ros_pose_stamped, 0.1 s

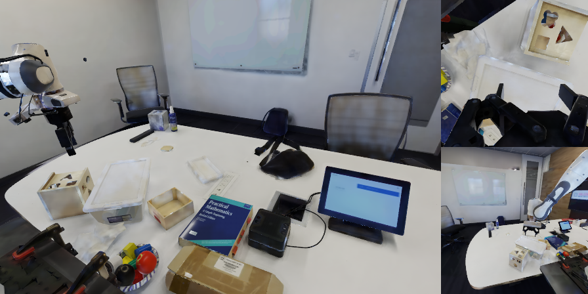R 409 267 291, 3 -2 -100, 56 83 0, 87. Camera 47 -533 647, 78 42 -46, 47 -88 -3
pose: {position: {x: 0.4091, y: 0.2674, z: 0.2907}, orientation: {x: 0.291, y: 0.956, z: -0.007, w: 0.018}}
gripper: {position: 0.0870}

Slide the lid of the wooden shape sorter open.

pose: {position: {x: 0.3878, y: 0.3282, z: 0.2447}, orientation: {x: 0.367, y: 0.930, z: 0.000, w: 0.004}}
gripper: {position: 0.0876}
